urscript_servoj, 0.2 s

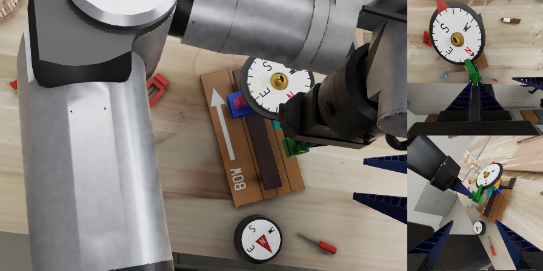R joints -3 -78 34 -130 -123 31 -123, 208 -79 193, 14 89 -44, 57 -43 -70, 102. L joints -89 35 -74 -109 89 88 -4, 250 12 189, -6 4 -100, -2 -100 -4, 16. Camera 126 220 847, 17 -10 -98, 9 -99 12
servoj([-0.0582, -1.3682, 0.5923, -2.2605, -2.1508, 0.5462, -2.1481]) # right
rq_move(3) # right
servoj([-1.5572, 0.6150, -1.2920, -1.9028, 1.5530, 1.5372, -0.0692]) # left
rq_move(215) # left

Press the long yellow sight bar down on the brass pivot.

rq_move(0) # right
servoj([-1.5735, 0.7106, -1.2409, -1.9564, 1.6094, 1.5598, -0.1637]) # left
rq_move(216) # left
